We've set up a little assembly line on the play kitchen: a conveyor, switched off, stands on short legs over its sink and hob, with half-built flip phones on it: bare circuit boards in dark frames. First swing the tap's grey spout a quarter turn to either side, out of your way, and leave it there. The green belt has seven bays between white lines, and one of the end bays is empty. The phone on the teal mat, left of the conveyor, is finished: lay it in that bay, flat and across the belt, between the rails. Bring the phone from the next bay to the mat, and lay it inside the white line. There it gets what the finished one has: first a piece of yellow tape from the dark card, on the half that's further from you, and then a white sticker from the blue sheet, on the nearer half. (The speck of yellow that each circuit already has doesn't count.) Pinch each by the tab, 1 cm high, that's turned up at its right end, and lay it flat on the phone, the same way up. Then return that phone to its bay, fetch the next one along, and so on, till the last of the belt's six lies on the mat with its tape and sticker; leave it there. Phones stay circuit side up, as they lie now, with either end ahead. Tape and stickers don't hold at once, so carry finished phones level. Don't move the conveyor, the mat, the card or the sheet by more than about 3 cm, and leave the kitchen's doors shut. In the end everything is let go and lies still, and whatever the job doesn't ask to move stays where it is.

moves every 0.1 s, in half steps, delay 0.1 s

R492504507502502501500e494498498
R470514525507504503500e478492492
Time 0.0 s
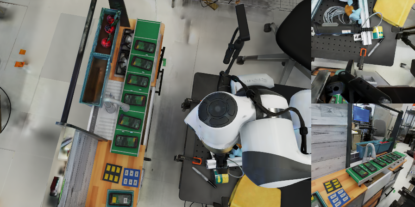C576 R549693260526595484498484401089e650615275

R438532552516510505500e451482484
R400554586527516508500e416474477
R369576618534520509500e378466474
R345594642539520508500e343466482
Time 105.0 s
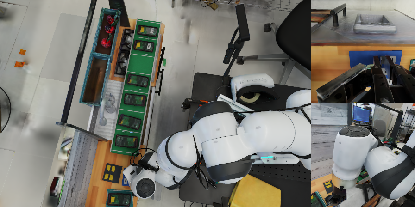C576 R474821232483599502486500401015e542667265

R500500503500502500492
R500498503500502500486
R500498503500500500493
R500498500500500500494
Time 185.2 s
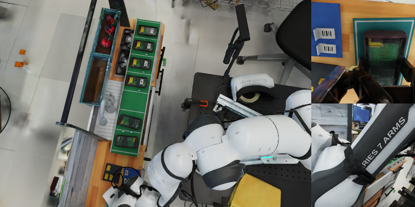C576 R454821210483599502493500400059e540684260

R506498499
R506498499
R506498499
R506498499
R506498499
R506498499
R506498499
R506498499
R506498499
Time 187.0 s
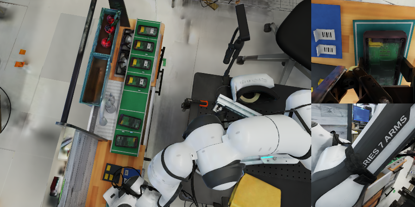C576 R455820210483599501494500400059e540683260

hold
hold
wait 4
R500500500500500500529
R500500500500500500529
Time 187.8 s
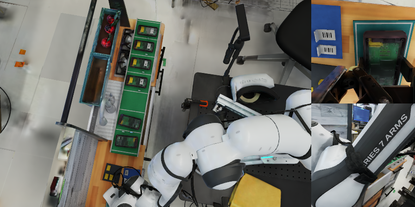C576 R455820210483599501494500400059e540683260

R500500500500500500529
R500500500500500500520
R500496500500500500508
R500490500
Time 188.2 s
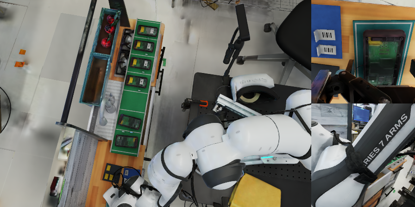C576 R455820210483599501494500400087e540683260

R500476500
R502464501
R498454512503502500493
R497450523503504500493
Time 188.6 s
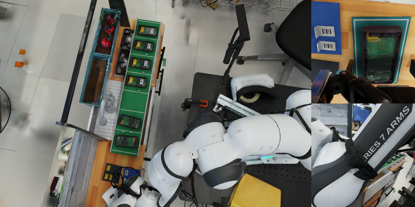C576 R454817209483598500494499400087e540681261

R486460553502510497472
R477472577502516497478
R466490603502520497460
R456504619502522497467
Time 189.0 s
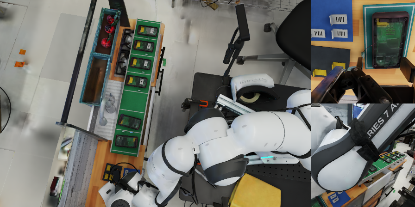C576 R451811216482598501489499401060e540676264

R458516613502520497460
R457524602502518497473
R463530572504512498487
R464538548503506500500
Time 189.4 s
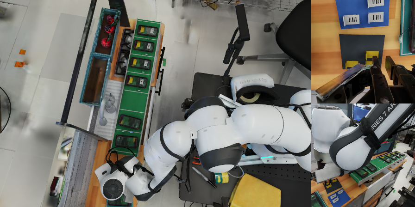C576 R445811234483599502480498402017e539676272

R472538526
R476538514
R479530507
R482524503
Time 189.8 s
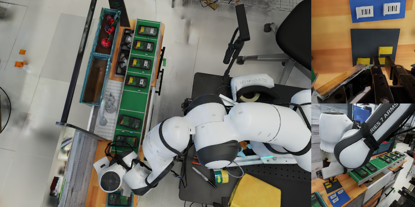C576 R443814239483599502478498402016e539679274

R482518503
R483516502
R483516502
R486516502
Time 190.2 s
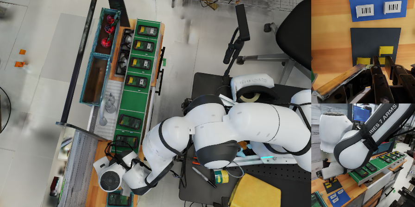C576 R443814239483599502478498402016e539680274

R486516502
R486510499
R488504498
R493498497
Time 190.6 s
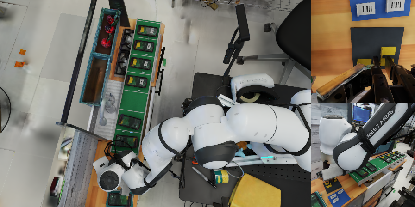C576 R442817239484599503478499402016e538683274

R496496499
R500494503
R502496504
R503498505
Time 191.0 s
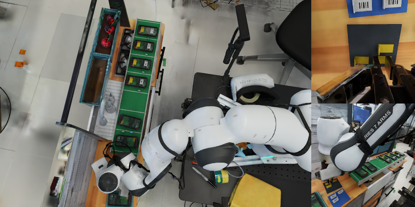C576 R441817239483599503478499402016e538684273

R505498504
R504496501
R503496500
R503496500
R503496500
R503496500
R503496500
R503496500
R503496500
R506496499
R506498499
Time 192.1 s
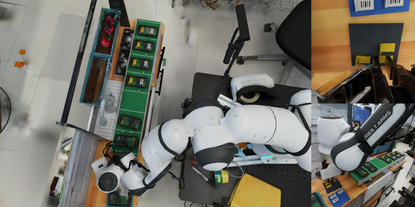C576 R441816239483598504478500402016e538684273

R506500499
hold
hold
hold
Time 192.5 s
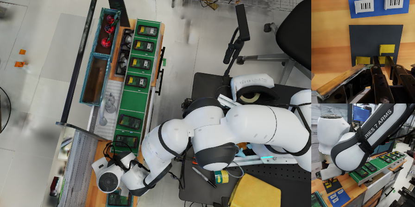C576 R441816239483599504478500402016e538683273

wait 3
R500504500
R503508500
R510518498
R514528496
R513528493
R509526492
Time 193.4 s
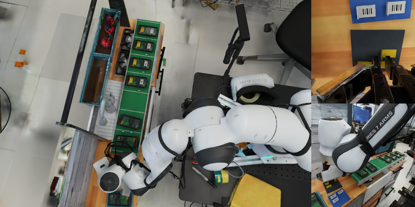C576 R443818239484599504478500402016e538683273

R502520491
R496516492
R492512494
R492512494
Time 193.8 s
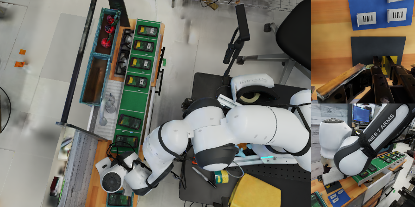C576 R445819239485599504478500402016e538683273

R492512494
R492510494
R492510494500500503491
R493510497502500501491
R491506498502498501485
R489502501502498501493
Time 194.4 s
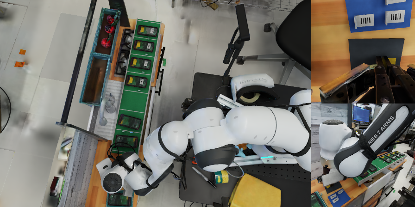C576 R445820238484599503478500403007e538684272

R490500502502498501494
R493500502
R499494502
R503488502
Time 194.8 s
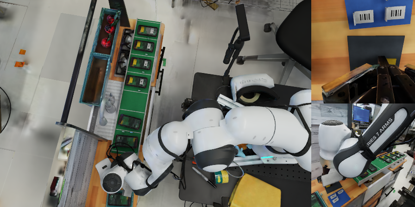C576 R444821238483599504478500402001e538685272

R510472500
R517458498
R523446478500496500500
R532436459500492497500
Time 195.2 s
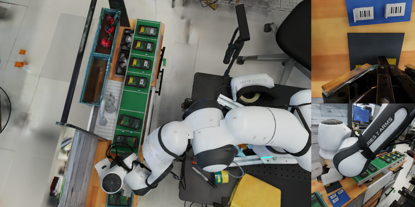C576 R443819238482598504479500402001e538684272

R540442422500486497500
R543452396501482496500
R541468392501480496500
R538482398502480494500
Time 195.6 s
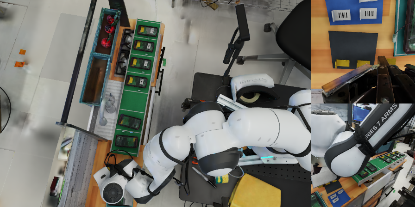C576 R444813226481598501485498401001e539680268

R529494428502486494500
R518504458504490495500
R508514483502494497500
R504524498501496496500
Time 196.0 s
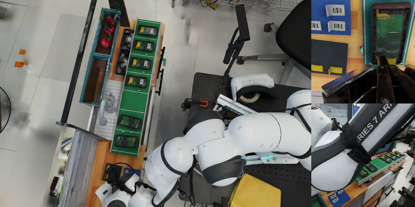C576 R448813213481598501492499400001e540680262

R505522504
R502518504
R502508504
hold
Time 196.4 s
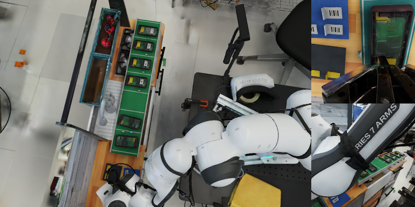C576 R448816213482598501492499400001e540683262

hold
R504496501
R504498501501496496500
R506498502
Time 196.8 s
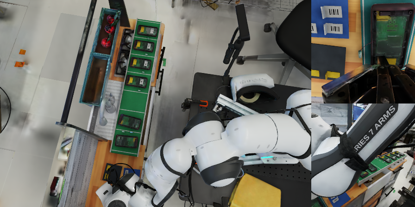C576 R448816213482598501492500400001e540684262

R506498499
R504498498
hold
hold
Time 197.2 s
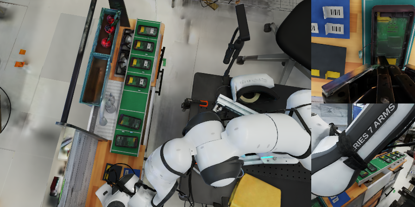C576 R448816213483599501494500400001e539684262

hold
hold
hold
R504502498
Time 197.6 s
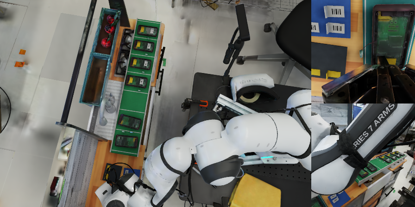C576 R448816214483599501494500400001e539684263

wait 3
R501498498500500500515
R501498498500500500515
R501498498500500500513
hold
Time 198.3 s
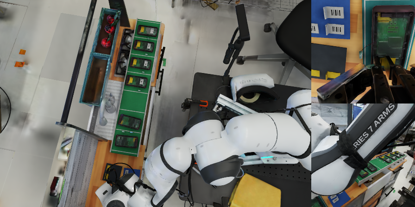C576 R448816214483599501494500400015e539684263

R500496500
R500492500
R502482501
R502472501
R513466516
R526462531500504500500
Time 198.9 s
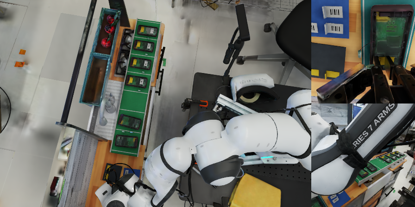C576 R448815213483599501494500400015e539683263

R552470560500508500500
R573476584500512500500
R583490597502512501500
R587498603502512501500
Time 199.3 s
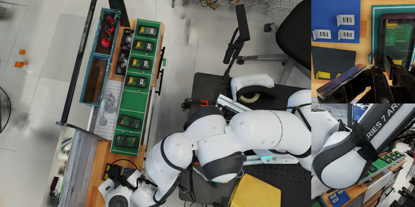C576 R453814219484599500491499400015e540677266

R575502586503508502500
R560506566502506504500
R542500544502504504500
R527498527
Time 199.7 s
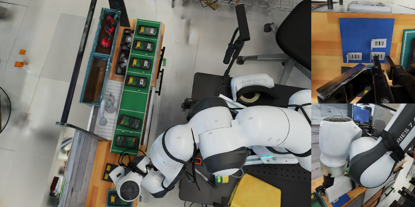C576 R462817231485599501488500401015e541671270

R515490517
R507486513501502506500
R503484512501502506500
R503484512501502506500
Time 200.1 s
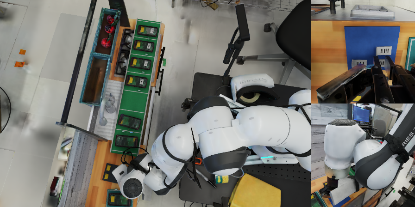C576 R465818232486599501488499401015e541670270

R504484514501502506500
R504484514501502506500
R506486512
R505488509
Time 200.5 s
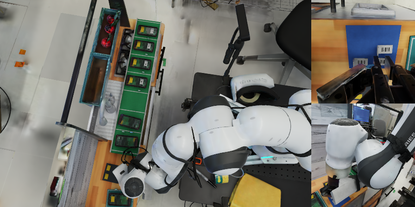C576 R465817233484599501487499401015e541669270

R503492502
hold
hold
R497504498
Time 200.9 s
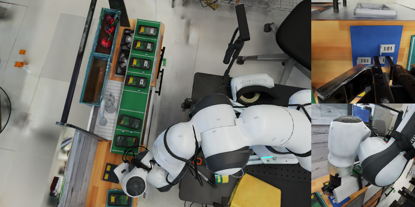C576 R465815234483599502487499401015e542667271

R497506498
R497506498
R497506498
R497506498
R497506498
R497506498
R497506498
R497506498
R497504498
R497504498
R494502498
R494502498
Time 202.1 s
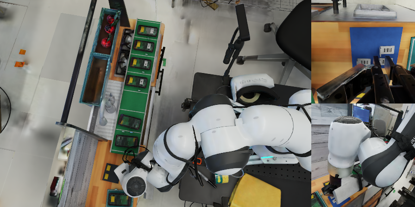C576 R466816233484599502487499401015e542667271

R494500501
hold
hold
hold
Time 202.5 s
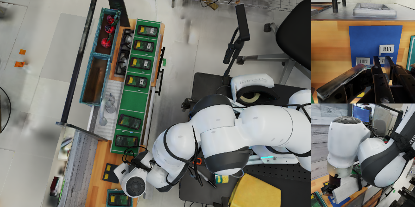C576 R465816233483599501487499401015e541668270

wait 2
R503504500
R506508499
R511518499501498498500
R515528497501496498500
R514528496
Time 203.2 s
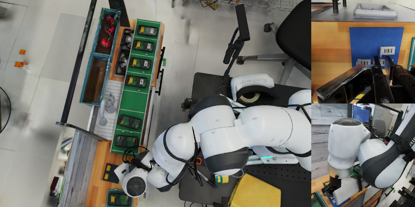C576 R466817233483599502487500401015e541669270

R511524496
R504514498
R501504498
hold
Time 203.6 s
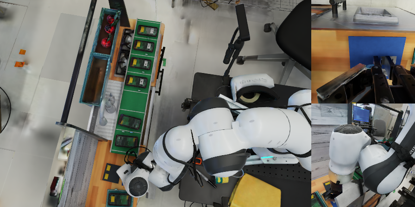C576 R468821233484599502489500401015e541671269

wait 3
R500498500502500501492
R499496502502500501492
R500496500500500500486
R500496500500500500493
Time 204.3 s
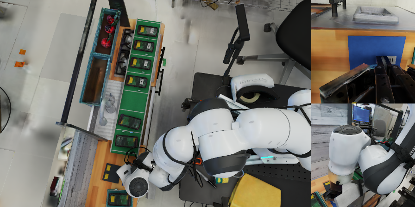C576 R468821233483599502489500401007e541671269

R500496503500500500494
R502496501
R503490502
R505486504
R510470503
R515456504
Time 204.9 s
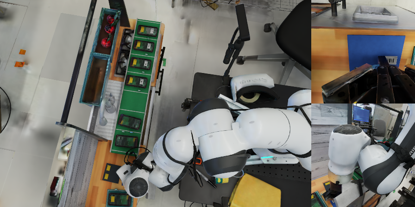C576 R467821233483599502489500401001e541670269

R516446487
R515440471500498497500
R506450438500496497500
R498462413501494496500
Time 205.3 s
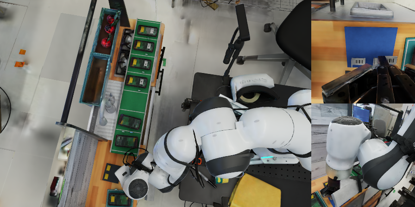C576 R465815230481598501490499401001e542667268

R491480408502494494500
R481494408502496494500
R483512432502498494500
R486530453501500493500
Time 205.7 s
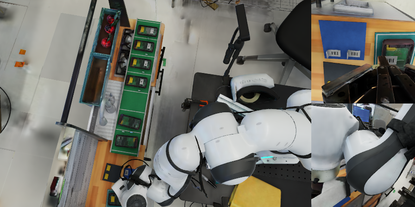C576 R464809217480598501493500400001e543666264

R493542477499500494500
R496546489498500493500
R498538496499500494500
R498530496
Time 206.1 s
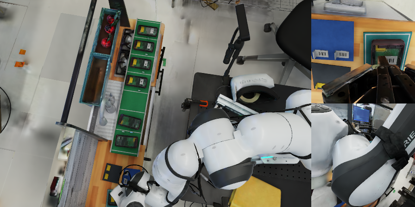C576 R463813213481598501493500400001e542670261

R498520496
R498514496
R500510497
R500508497
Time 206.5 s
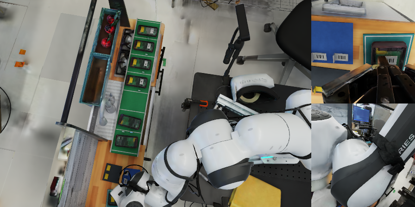C576 R462815213481598501493500400001e541672261

R500508497
R501508498
R501504498
hold
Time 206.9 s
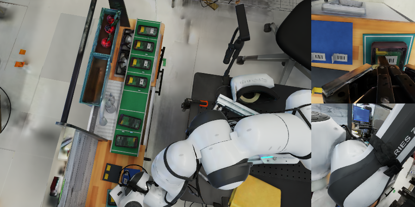C576 R462816213482598501494500400001e541673261

hold
hold
hold
hold
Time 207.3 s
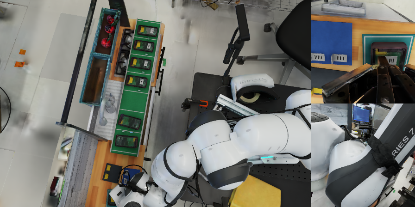C576 R462816212483598501494500400001e541674261

hold
R502498501498500499515
R502498501498500499515
R502498501498500499513
hold
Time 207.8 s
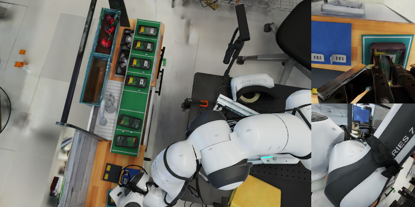C576 R462816212483599501494500400015e541674261

R500494503
R500492503
R499482502500500500506
R496472502500500500506
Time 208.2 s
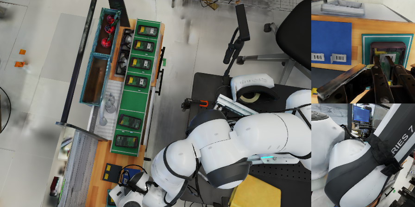C576 R462816212483599501494500400015e541674261

R477468497500500500538
R458468495503500500532
R442480492503500500540
R432498489502500501540
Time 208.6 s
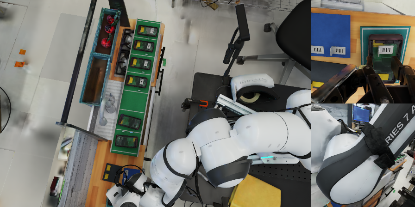C576 R459812212484599501494500400041e541674262

R446516487499500502539
R462530490499502502527
R479532491497502500515
R488524493
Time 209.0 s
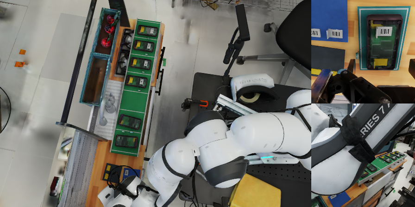C576 R452812211483599502493501400086e540677262

R491512493
R492504494
R494502495
R497502495
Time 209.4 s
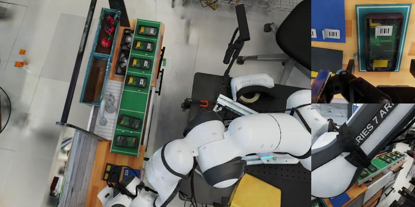C576 R451814211483599501493500400087e540680261

R500504497
R501504498
hold
hold
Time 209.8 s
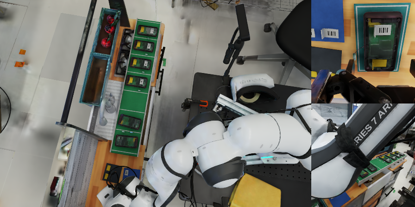C576 R451814210484599501493500400087e540681261

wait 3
R501504498
R504508498
R511520499
R517528498
R521536496
